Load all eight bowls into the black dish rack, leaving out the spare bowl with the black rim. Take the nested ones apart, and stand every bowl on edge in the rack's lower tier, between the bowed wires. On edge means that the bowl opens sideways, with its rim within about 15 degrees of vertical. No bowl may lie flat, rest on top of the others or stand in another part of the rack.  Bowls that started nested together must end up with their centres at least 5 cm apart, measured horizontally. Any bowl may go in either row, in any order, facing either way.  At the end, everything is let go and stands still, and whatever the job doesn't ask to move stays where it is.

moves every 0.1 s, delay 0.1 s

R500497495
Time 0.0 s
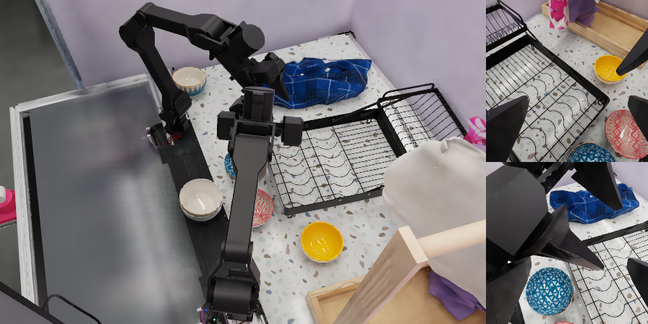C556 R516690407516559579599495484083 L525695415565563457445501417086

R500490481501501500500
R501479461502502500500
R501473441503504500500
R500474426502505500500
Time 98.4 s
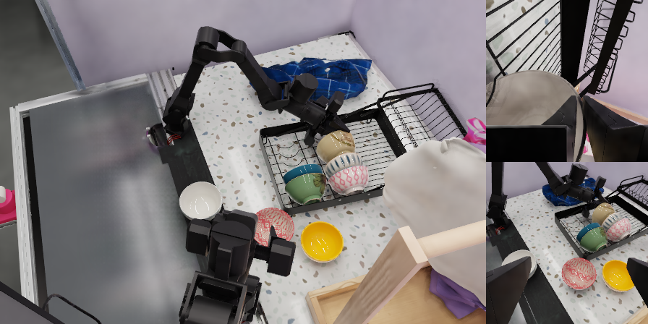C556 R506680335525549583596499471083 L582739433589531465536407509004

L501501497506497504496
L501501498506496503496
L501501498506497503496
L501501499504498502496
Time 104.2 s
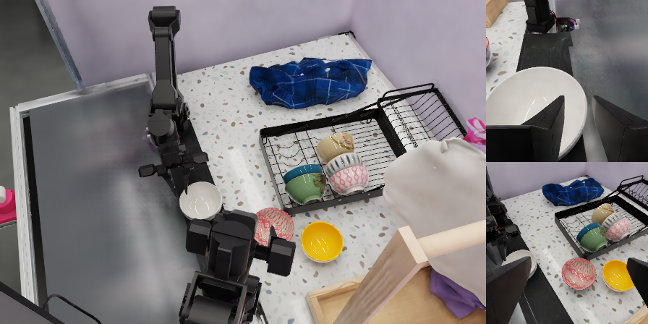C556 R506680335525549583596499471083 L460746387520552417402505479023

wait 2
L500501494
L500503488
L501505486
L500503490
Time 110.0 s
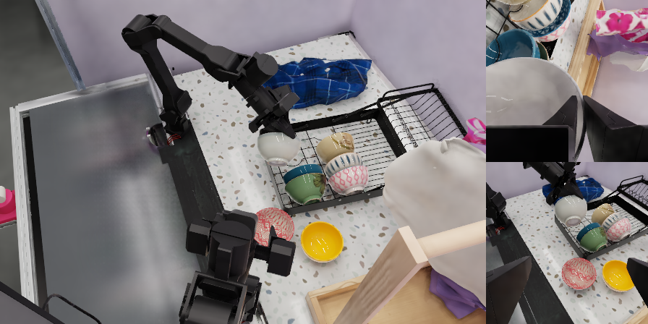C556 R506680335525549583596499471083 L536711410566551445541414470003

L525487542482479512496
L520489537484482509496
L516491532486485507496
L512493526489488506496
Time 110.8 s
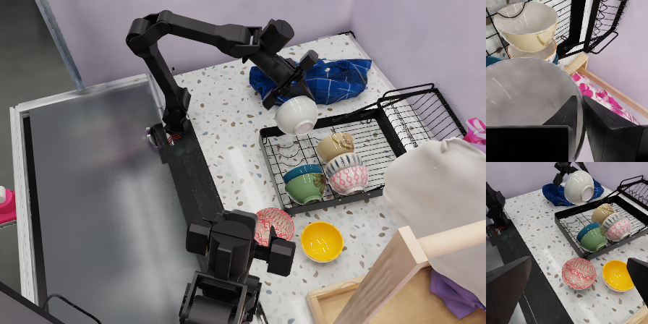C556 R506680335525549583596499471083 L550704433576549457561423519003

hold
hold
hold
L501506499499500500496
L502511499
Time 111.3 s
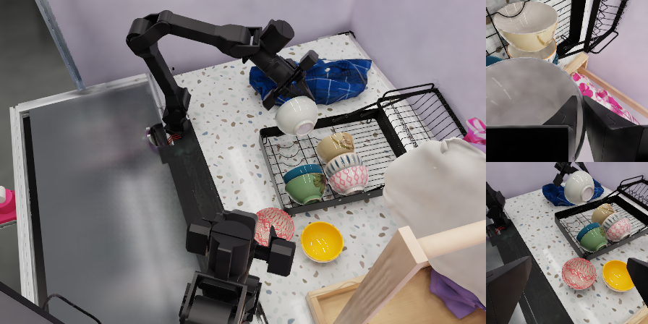C556 R506680335525549583596499471083 L550704432576549457561423519003

L502516498498499499496
L501514498
L501513498
L502513499498499500497
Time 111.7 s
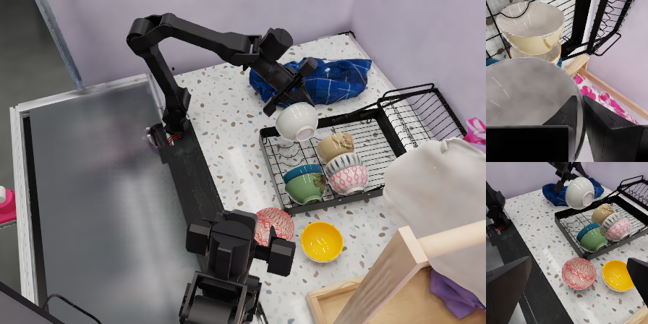C556 R506680335525549583596499471083 L551710432577547457560423521003

L502515498
L502514498498499499497
L502514498
L502514498499499499496
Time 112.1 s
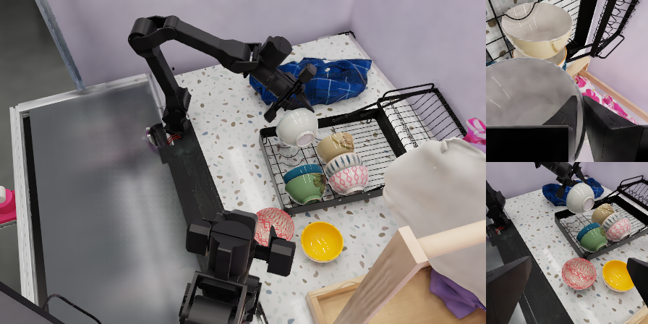C556 R506680335525549583596499471083 L551715431578546457559423523003

L501515497498499500497
L501513498
L502513497
L502513495
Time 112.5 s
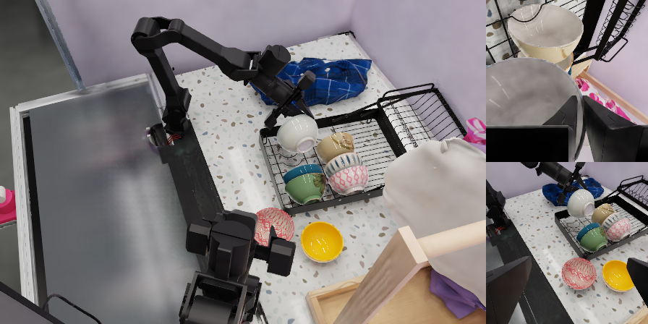C556 R506680335525549583596499471083 L552720430578545457558423526003

L502515494
L502513494
L502512494
L502513495
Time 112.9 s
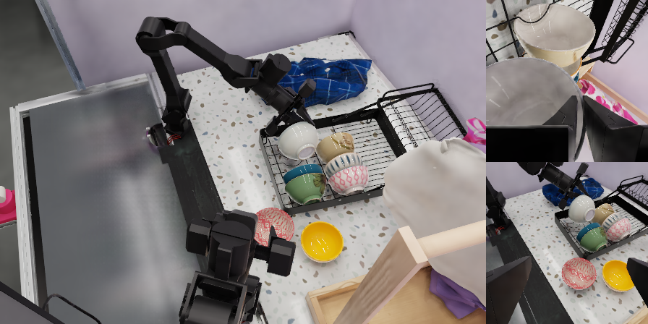C556 R506680335525549583596499471083 L553725428578545457558423525003

L501515494
L502513495
L502512496499500499497
L501512496498500499496
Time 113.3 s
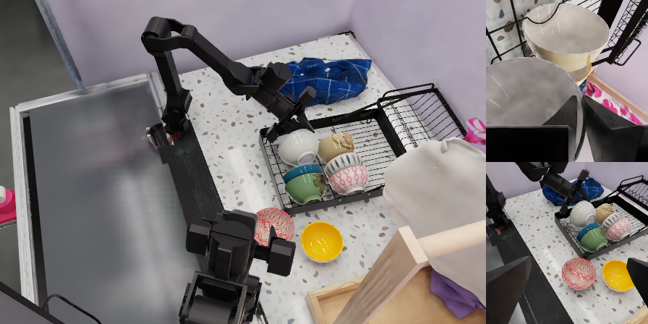C556 R506680335525549583596499471083 L553730426578544457558423526003

L501510497498500499496
L500509497495499498497
L500509498493499497497
L499507498495499498497
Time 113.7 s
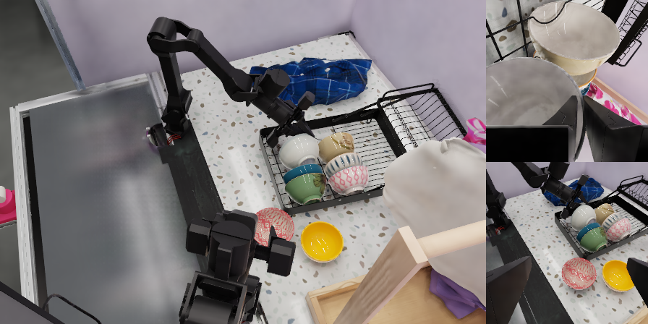C556 R506680335525549583596499471083 L554734425580540455556423530003

L501505497498502499497
L502506498499504500497
L502505497499505500496
L501505497501505500497
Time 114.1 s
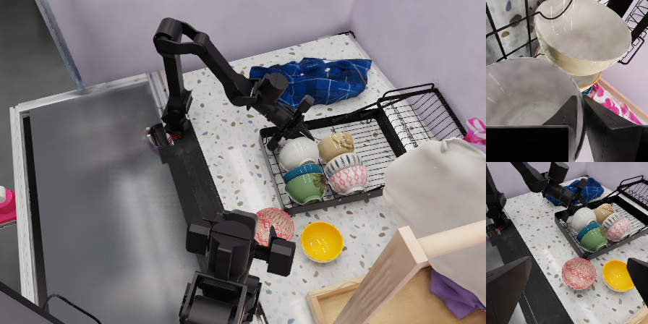C556 R506680335525549583596499471083 L554736424579537451556423532003

L501504497503505500497
L502505497503505500497
L501503498502504500496
L500503501503502501497
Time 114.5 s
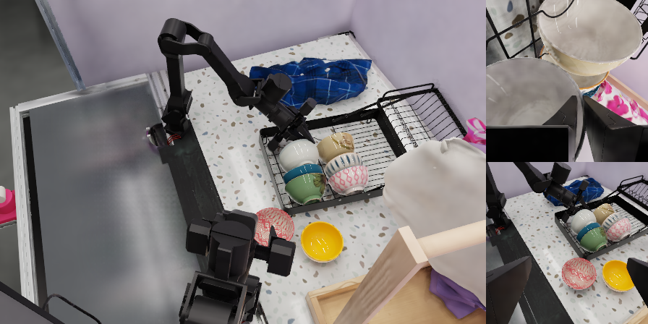C556 R506680335525549583596499471083 L554738423576539447558423526003

L500503503503501502497
L500504503504501503497
L500503503504500502496
L500503503504500502496
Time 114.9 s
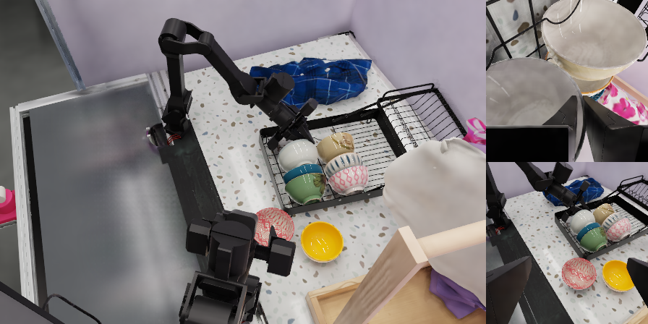C556 R506680335525549583596499471083 L554740424574543448560423522003

L500503503504500501497
L500504503504500502497
L500505503504500502497
L500504501505500502497
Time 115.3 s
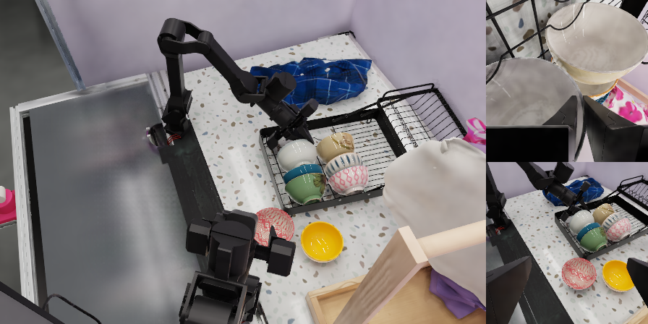C556 R506680335525549583596499471083 L554741424572547449562424518003

L500503499507500502497
L500502499505500502497
hold
L500502501
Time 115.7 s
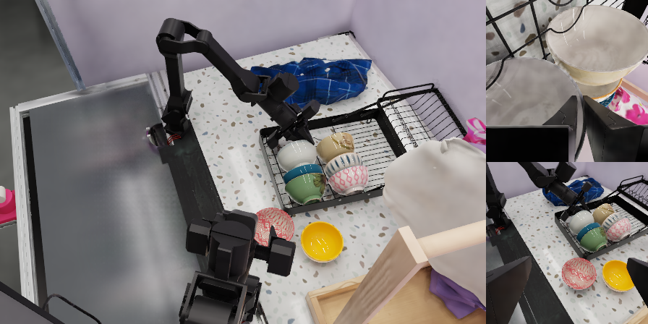C556 R506680335525549583596499471083 L554741424571551452563424512003

L500502500
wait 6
L500501500500500500520
L500500500500500500520
L499499503500500500517
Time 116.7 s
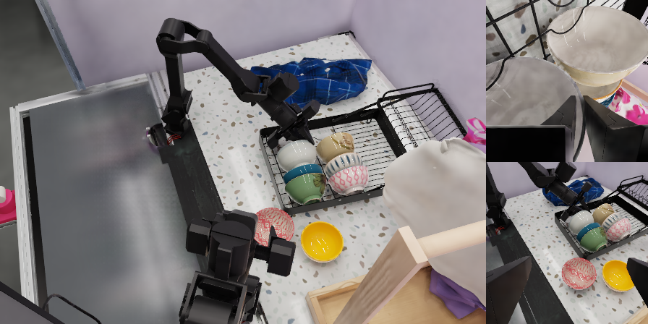C556 R506680335525549583596499471083 L554741424571551452563424512015

L497497507
L496494511
L494492513
L495481511
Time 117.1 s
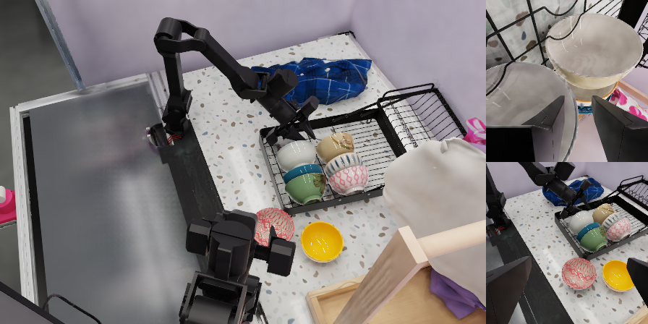C556 R506680335525549583596499471083 L553740427571551453563424513023

L495472508
L497457504
L498449501
L498445500
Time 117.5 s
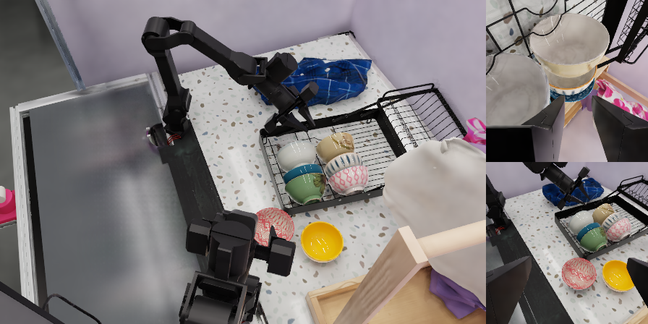C556 R506680335525549583596499471083 L552727430571552453563424513023

L497446500
L498468500
L499489500
hold
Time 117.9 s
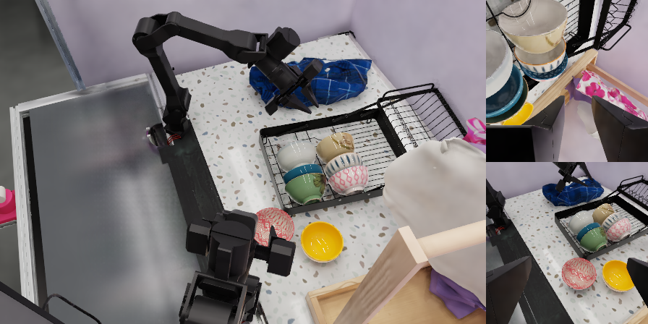C556 R506680335525549583596499471083 L552710430572551453563423513023

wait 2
L500500499501500499500
L500502496503502498500
L500504492506504497500
L500506486508507496500
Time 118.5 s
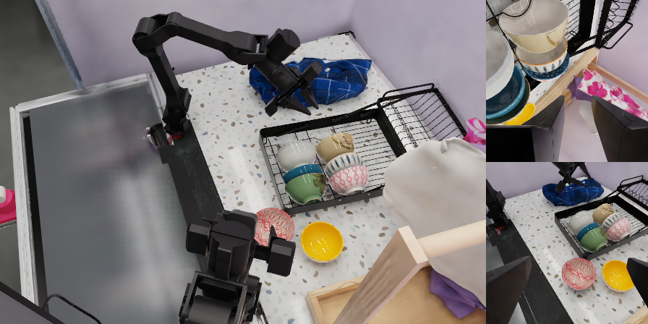C556 R506680335525549583596499471083 L552711429571551452562422510023

L500509482511509494500
L499511478513511492500
L499513475515513491500
L498514472516514490500
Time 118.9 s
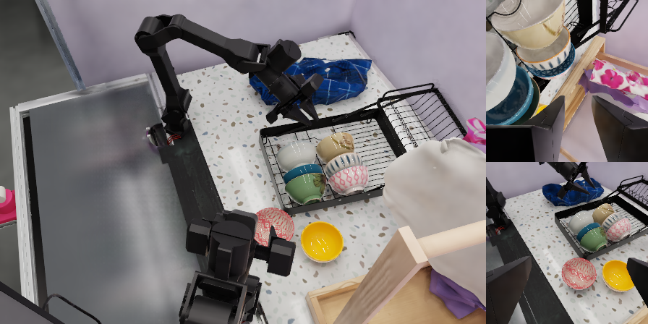C556 R506680335525549583596499471083 L551715421569552450555417489023

L495515468518516488500
L493516465520517487500
L491516463520518486500
L489517463521519485500
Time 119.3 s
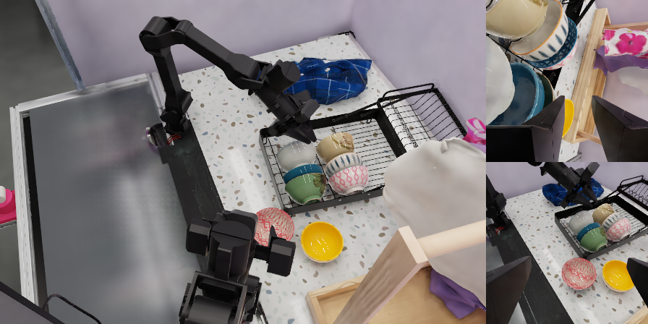C556 R506680335525549583596499471083 L548721409566553447534416457023

L486518462521520483500
L484518461522521482500
L481518461522521482500
L479517461521521482500
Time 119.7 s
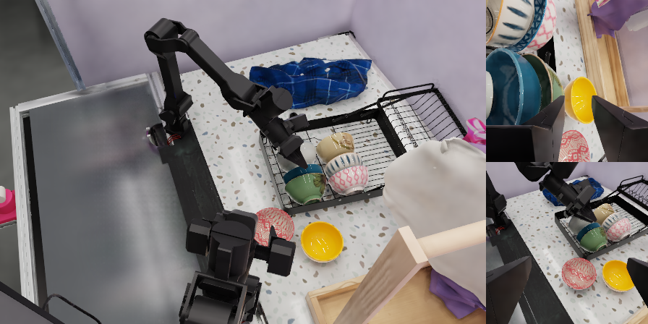C556 R506680335525549583596499471083 L542729394563554444498429430023

L476517463521520481500
L474517464520520481500
L473516466519520481500
L472516469519520481500
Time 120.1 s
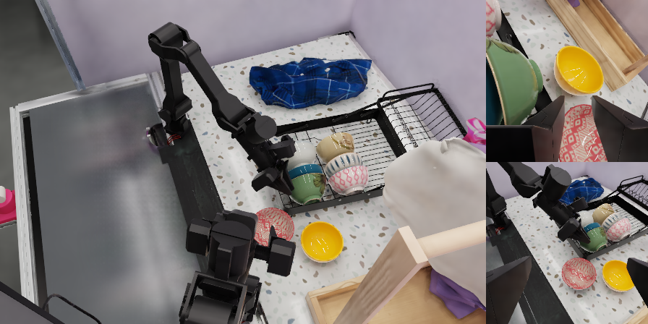C556 R506680335525549583596499471083 L532736380559554440459456420023

L472515472518518481500
L472514474516517482500
L472512476515516483500
L474511480514515485500
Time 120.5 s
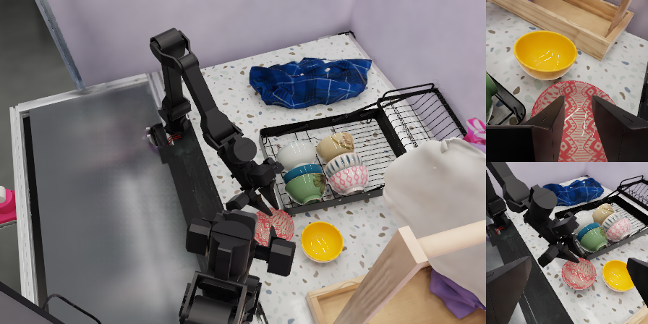C556 R506680335525549583596499471083 L521742369557553437431488428023

L476510483512514486500
L478509486510512487500
L481507489509510489500
L485506492507507491500
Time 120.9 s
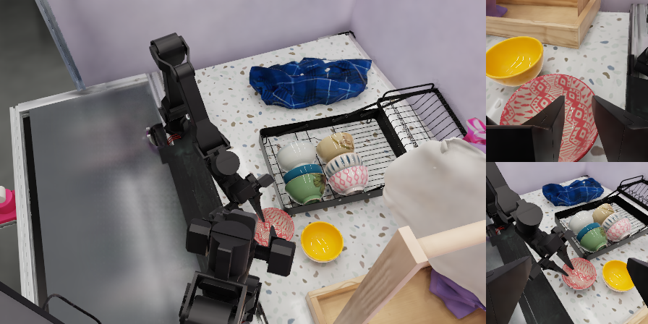C556 R506680335525549583596499471083 L512746363554552434419513443023

L489504494505505494500
L493503496503503496500
L497501499
L499501500
